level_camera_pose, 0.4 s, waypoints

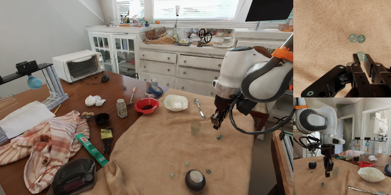R 310 461 487, 0 100 0, -76 1 -65, 16. Camera 529, -2 52 85, 100 3 0
R578615372500600500424501435016

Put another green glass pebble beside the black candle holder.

R570613358500600500426500432000
